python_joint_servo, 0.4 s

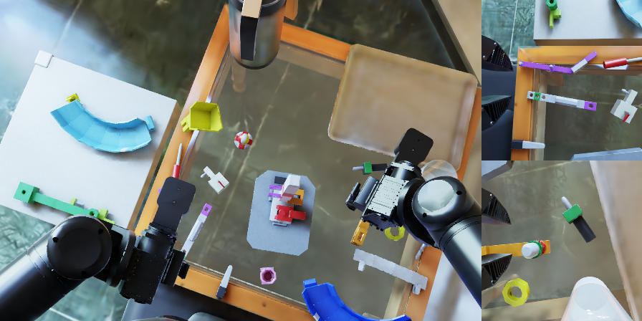R joints -35 -26 71 -57 -111 34 -46, 343 -185 53, -1 -2 -100, -21 -98 2, 34. L joints 21 25 -23 -114 85 61 77, 133 149 144, 0 7 -100, -4 -100 -7, 29. Camera 172 16 1086, 18 6 -98, 31 -95 0
right.servo_j([-0.611, -0.454, 1.236, -1.003, -1.936, 0.593, -0.804])
right.gripper.move(0.034)
left.servo_j([0.361, 0.431, -0.406, -1.998, 1.476, 1.061, 1.343])
left.gripper.move(0.029)

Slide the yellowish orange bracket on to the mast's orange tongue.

right.servo_j([-0.669, -0.466, 1.267, -0.951, -1.920, 0.713, -0.728])
